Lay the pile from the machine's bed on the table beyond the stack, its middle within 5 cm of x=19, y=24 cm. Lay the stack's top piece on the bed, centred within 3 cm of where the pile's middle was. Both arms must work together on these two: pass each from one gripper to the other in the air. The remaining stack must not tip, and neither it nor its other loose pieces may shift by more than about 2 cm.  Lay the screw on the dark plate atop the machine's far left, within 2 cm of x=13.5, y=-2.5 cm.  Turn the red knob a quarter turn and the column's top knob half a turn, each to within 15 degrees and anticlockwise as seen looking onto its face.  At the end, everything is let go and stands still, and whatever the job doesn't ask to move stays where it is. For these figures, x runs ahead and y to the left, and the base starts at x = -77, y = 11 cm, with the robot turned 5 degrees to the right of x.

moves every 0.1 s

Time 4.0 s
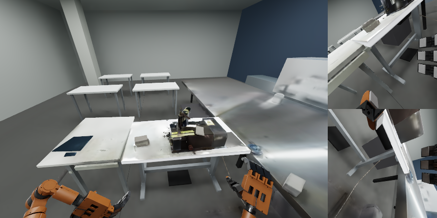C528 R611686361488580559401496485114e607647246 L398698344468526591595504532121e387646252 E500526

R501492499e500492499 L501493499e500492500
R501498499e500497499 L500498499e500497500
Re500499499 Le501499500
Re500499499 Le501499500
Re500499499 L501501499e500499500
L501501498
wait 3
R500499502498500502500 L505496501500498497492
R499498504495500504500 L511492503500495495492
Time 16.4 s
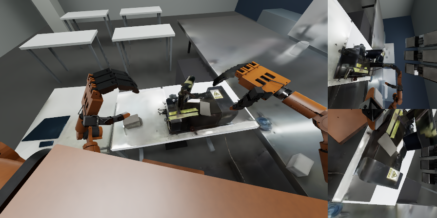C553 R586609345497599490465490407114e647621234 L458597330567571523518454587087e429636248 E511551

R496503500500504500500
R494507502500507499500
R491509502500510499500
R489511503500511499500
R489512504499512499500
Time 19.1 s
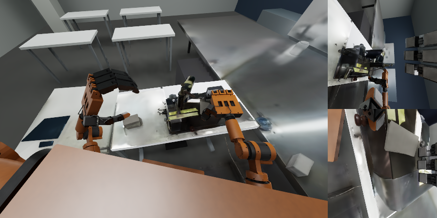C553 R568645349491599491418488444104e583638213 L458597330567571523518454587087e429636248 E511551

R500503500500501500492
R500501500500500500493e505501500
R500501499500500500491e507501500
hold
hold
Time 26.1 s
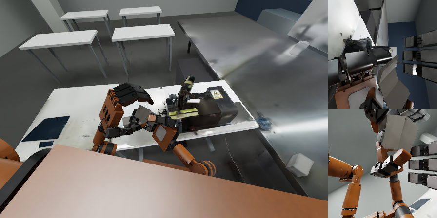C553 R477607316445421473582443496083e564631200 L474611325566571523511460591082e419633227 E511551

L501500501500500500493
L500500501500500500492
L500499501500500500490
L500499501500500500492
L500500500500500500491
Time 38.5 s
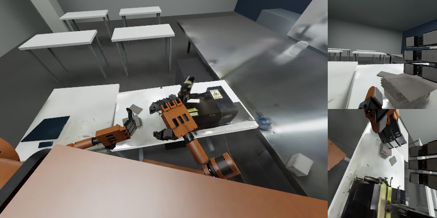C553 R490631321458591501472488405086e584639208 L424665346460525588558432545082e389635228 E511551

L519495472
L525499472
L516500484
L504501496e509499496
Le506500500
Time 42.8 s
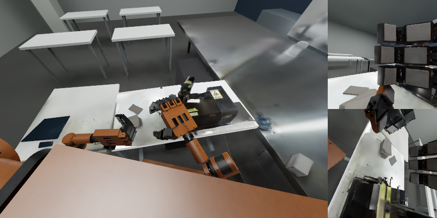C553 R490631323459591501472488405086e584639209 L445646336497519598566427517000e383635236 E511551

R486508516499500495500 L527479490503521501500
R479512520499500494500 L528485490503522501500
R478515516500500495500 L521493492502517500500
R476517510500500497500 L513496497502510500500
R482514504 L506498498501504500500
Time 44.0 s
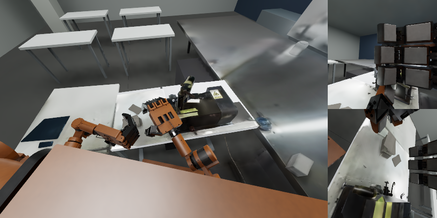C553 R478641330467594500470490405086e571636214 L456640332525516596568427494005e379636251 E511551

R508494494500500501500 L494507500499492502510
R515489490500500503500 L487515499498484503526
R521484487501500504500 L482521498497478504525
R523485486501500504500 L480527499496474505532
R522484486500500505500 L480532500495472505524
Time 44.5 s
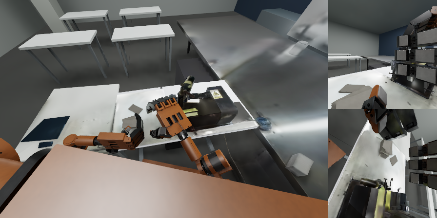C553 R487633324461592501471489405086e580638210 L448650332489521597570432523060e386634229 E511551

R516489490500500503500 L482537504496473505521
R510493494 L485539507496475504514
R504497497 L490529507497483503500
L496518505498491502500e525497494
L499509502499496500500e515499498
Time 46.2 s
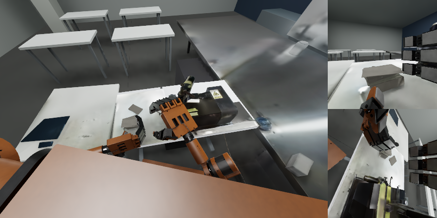C553 R490630322459591501472489405086e585639208 L438669336457523587562437548077e401630216 E511551

L486500499
L486500498
L489500499
L491500499
L494500499
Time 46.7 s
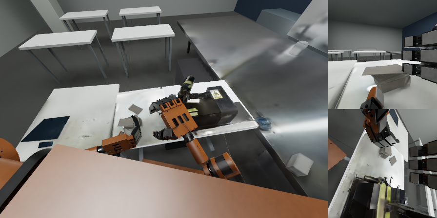C553 R490630322459591501472489405086e585639208 L432669336457523587562437547077e398630216 E511551

L496500499
L499498499
L502496499
L504491496
L504488494
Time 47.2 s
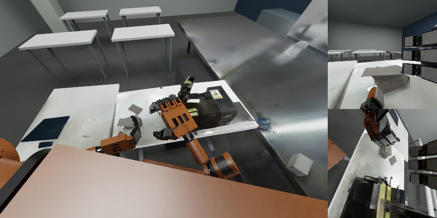C553 R490630322459591501472489405086e585639208 L432667334457523587562438547077e396630216 E511551

L499493496500504500500
L495498499501509499500e483506515
L490500502502517497500e465511533
L485500503502522495500
L483499503503524495500
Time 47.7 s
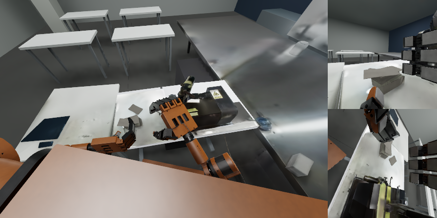C553 R490630322459591501472489405086e585639208 L427666334483523596569433528077e382633229 E511551

L484499503503524496500
L489497502502517497500
L492497502501510498500
L497499501500505499500
hold
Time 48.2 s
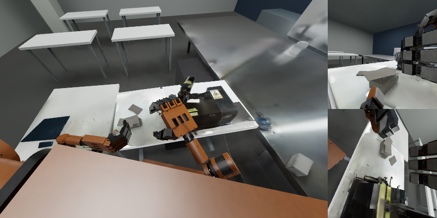C553 R490630322459591501472489405086e585639208 L423665334506521598570430511077e370633247 E511551

hold
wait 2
L500504507500501501500
L500507515501503502500
L501506517501502500500
L502504517
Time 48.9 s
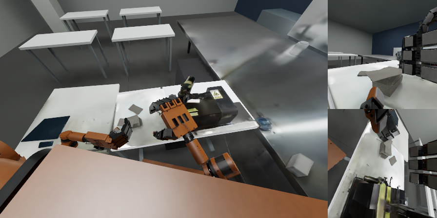C553 R490630322459591501472489405086e585639208 L423668340507520598571430509077e369633254 E511551

L503502516
L502501514
L501500512
L501500510
L501500508499500499482
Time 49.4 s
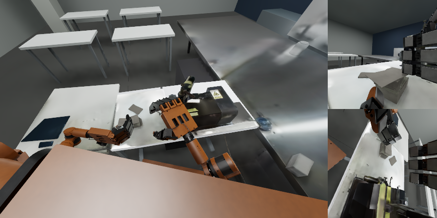C553 R490630322459591501472489405086e585639208 L424668347508520598570429509067e371634260 E511551

L501499506499500498482
L501499505500500497478
L500499504500500497474
L501498505500500499482
L501498506500500500478
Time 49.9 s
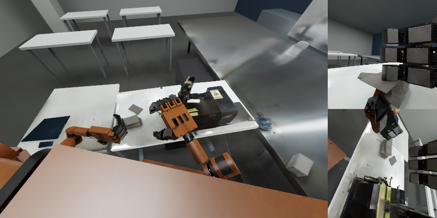C553 R490630322459591501472489405086e585639208 L424668349509521597568427509009e371633264 E511551

L500499504500500500494
L500499502500500500492
hold
hold
hold
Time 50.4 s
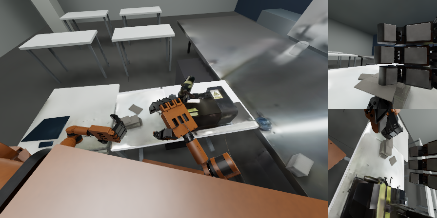C553 R490630322459591501472489405086e585639208 L424668350508520598568427509000e372633265 E511551

hold
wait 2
L500498500
L500496500
L500488500
L500479500
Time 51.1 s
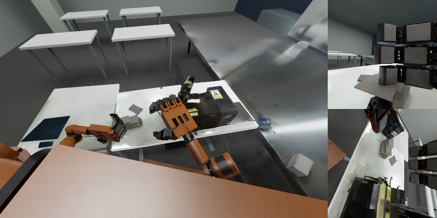C553 R490630322459591501472489405086e585639208 L425665350509521597568427510000e371633264 E511551

L507472496500504501500
L515468492500508502500
L523472488500510502500
L529476485500511502500
L533480483500511502500
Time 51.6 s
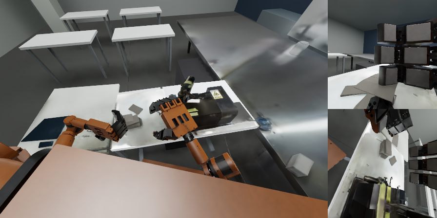C553 R490630322459591501472489405086e585639209 L435651344523523595572430500000e371633265 E511551

L534484482500511502500
R497500505500498500500 L535487482500510502500
R493501509500496498500 L536489482500510502500
R486505517500494495500 L535491482500510501500
R481508523501492494500 L534492482501509501500
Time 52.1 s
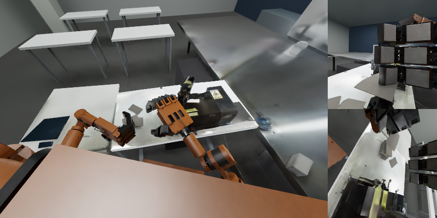C553 R485632326463593498478489403086e589640221 L454645334540525588572432486000e376634269 E511551

R480514518501493495500 L524495488501506501500
R480518513500495495500 L515497493500504501500e512502505
R484514504500497497500 L507498496e509502503
R491510500 L502499499
R496504499
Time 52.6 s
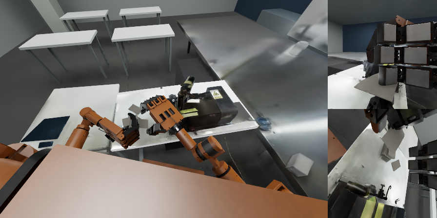C553 R478640330468595496484490402086e588638232 L460644331544525586572433482000e380635270 E511551

hold
hold
hold
R496509500497500498500
R492518501494500496500
R493514502496500497500
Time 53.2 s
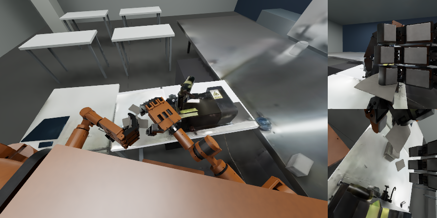C553 R476645330472596491483486402085e588638234 L460644331544525586572433482000e380635270 E511551

R494507501
R495505501
R497504501
R498502502500500500489
R499501502500500500488
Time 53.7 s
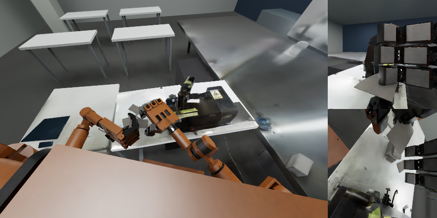C553 R474647331472595490484485402073e585637234 L460644331544525586572433482000e380635270 E511551

R500500502500500500491
R500499501501500500490
R500500501500500500491
R500499500500500500489
hold
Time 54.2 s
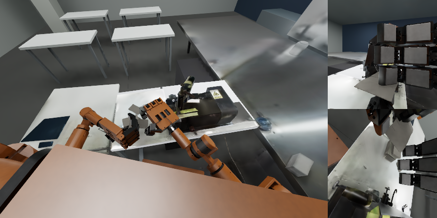C553 R474647332472596491483486402053e584637234 L460644331544525586572433482000e380635270 E511551

hold
hold
hold
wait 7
L500499501500500500514
L499500501500500500508
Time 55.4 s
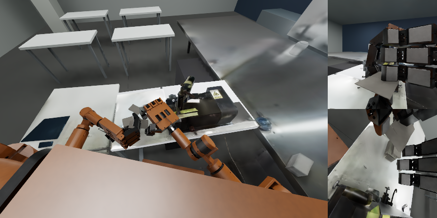C553 R474647332473596491483486402053e584637234 L460644331544525586572433482009e380635270 E511551

L498500501
L497499502500500500506
L495499503500500500513
L493500503500500500509
L490499499500500500507
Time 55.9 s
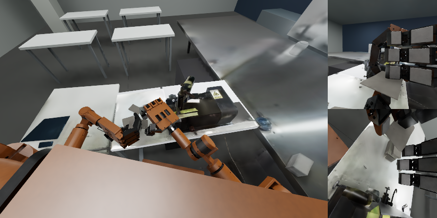C553 R474647332472596491483486402053e584637234 L458644332544525586572433482020e380635271 E511551

L487498496500500500507
L481497489
L475496483500500500505
L468496478500500500506
L463495474
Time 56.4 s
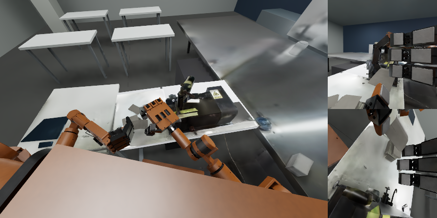C553 R474647332472596491483486402053e584637234 L444642324544524586572433482032e371633264 E511551

L477498484e479492485
L494500496e489495497
hold
hold
hold
R505497497503499499500
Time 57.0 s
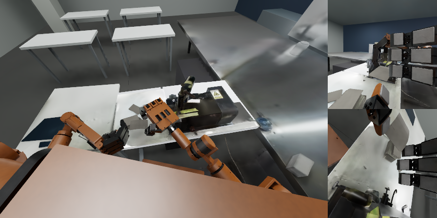C553 R474647331472596492484487402053e586637233 L440642321544525586572433482032e366632260 E511551

R509494493506499498500
R523488484512498497500
R535484477517497496500
R542482475517497497500 Le492495501
R547484475515498498500 Le491495501
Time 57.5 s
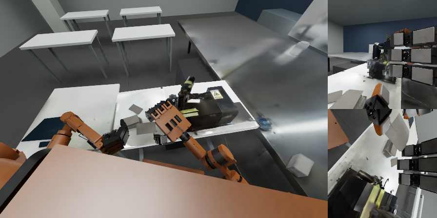C553 R490639321476596515488513402053e598640220 L440641322544525586572433482032e365631261 E511551

R550486478512499499500 L504501508497497502500
R551488480508500500500 L509503515494494505500
R553490484505501502500 L516505529491488508506
R554492488503502503500e519492461 L521507539488483511506
R554492493501504503500e516491465 L521507544486480511500
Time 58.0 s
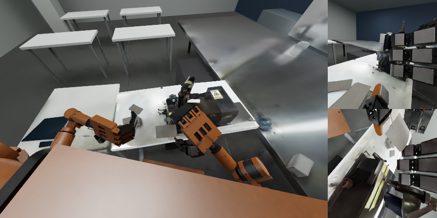C553 R518632313474593527485524404053e613638202 L447645335521545587582444510037e370633264 E511551

R556494498499505503500 L520507545486479511505
R554494505496506504500 L518507544487479510509
R555495512494507504500 L516507544487479509505
R552497519493509504500 L514507544486479508505
R550498524492510503500e517494502 L512507543487478508506
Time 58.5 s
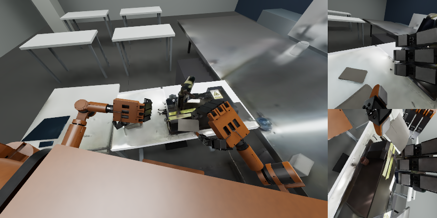C553 R546630319471593522471513405053e624633195 L456649358479568570577468555050e381634274 E512551

R547497531491510502500 L509507540488478507500
R543498536491511501500 L507507539487478506506e528499522
R539499541491511500500 L508506536487478505510e530498522
R535498545492511499500 L506506533487478505505
R532498547492512497500 L506506529487477504505
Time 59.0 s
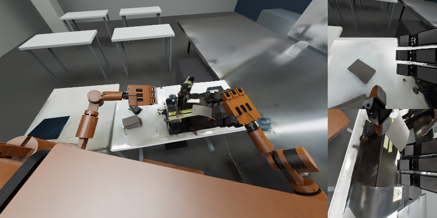C553 R566629339473596512453497412053e636631209 L460653376449580533548494588061e396633285 E512551

R529497549492512497500 L506506525488477503507
R522506540494509498500 L506506521488478502505
R515514531496506498500 L507506516487478501506
R509522515498503499500 L509506511487478501500
R506526502 L512506507487478500500
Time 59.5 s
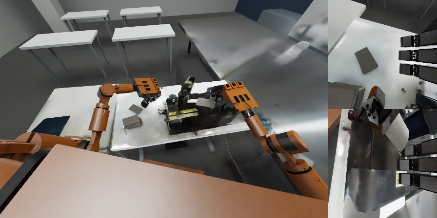C553 R576635355478597507442492419053e641628224 L465655383444582491511519598068e411631291 E512551

R504522497 L514506502488477500500e543492498
R503518497 L517506498488477500500e544491495
R503514498 L521506492487478500500
R502510498 L525505488487478498500
R501505499500500500512 L528506485488478498500
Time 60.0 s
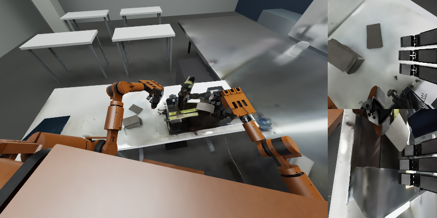C553 R578644354477597506442491419058e634632218 L478659378465574443468548582068e436625289 E512551

R500501500500500500512 L531506482488478498500e531488489
R500499500500500500513 L527512490494488499500e513494494
R500499500500500500510 L519518499
R500498500500500500508 L511514502
R501496500500500500506 L505509502
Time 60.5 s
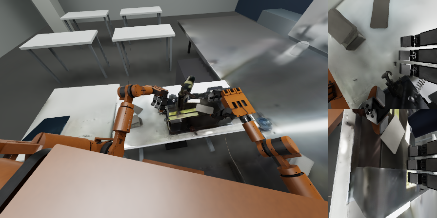C553 R578644354477597506442491419081e634632218 L490665375476569432457555571068e445621285 E512551

R501490500 L501504502
R500483500 L499502502
R501474501 L498501502
R500467501 L498501502
R500480500 L498501502
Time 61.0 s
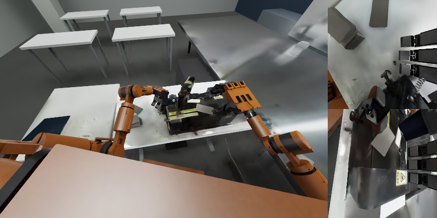C553 R577632354477597506442492419081e644627223 L490665375476569432457555571068e445621285 E512551

R501494501e510493505 L498500503
Re506496502 L499500502
hold
hold
hold
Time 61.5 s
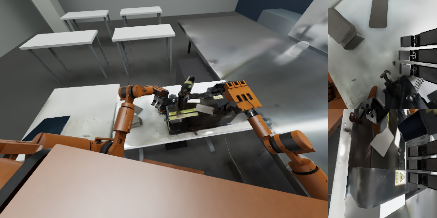C553 R577632354477597506442491419081e646625224 L490665375476570433457554572068e444622285 E512551

hold
hold
L499506499
L498512499
L498513499
L499511500
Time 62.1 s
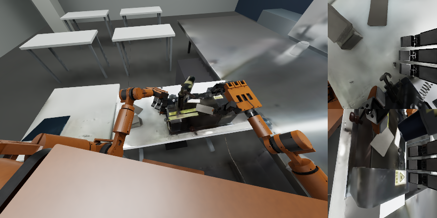C553 R577632354477597506442491419081e646625224 L490669375476570433457554572068e443623284 E512551

L500508500
L500505500
L496502497
L491501494
L490501493
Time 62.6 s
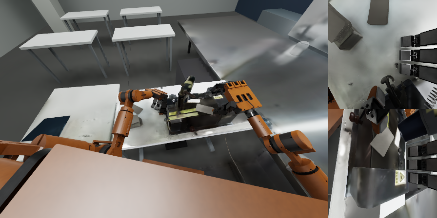C553 R577632354477597506442491419081e646625224 L488671374476570433457555572068e441625282 E512551

L490501493
L486501492502501500500
L483502491503502499500
L481504489507504496500
L480505487511506495500
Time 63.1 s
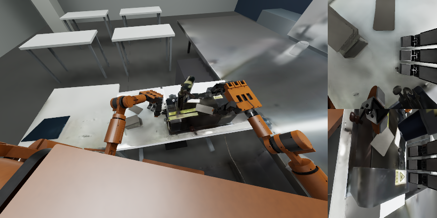C553 R577632354477597506442491419081e646625224 L480672370476575438461551577068e434630276 E512551

L479506486513509497500
L479507486513513499500
L480505491510514502500
L481502494507512504500
L486501495504505504500
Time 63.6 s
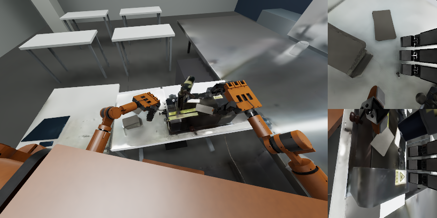C553 R577632354477597506442491419081e646625224 L469674364464585462479532592069e407638268 E512551

L493500496502499502500
L496500498
L498500499500498500500
L500493500e510500497
L501485501
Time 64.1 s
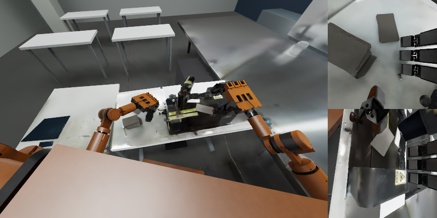C553 R577632354477597506442491419081e646625224 L467673363463585462477531592068e407638266 E512551

L496486516499505497494
L491489532498510493494
L494492527501511491493
L497497517505511491492
L502502508507510491496
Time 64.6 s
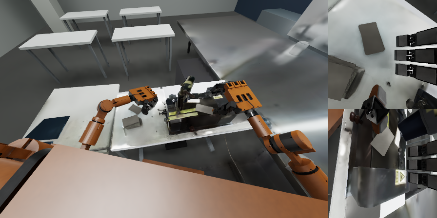C553 R577632354477597506442491419081e646625224 L465669375468591473498528596050e395636278 E512551

L506504503508509491493
L507508500508509491496
L509508498507508491495
L510511498506507491500e515504491
L511514499506507490500e521504494
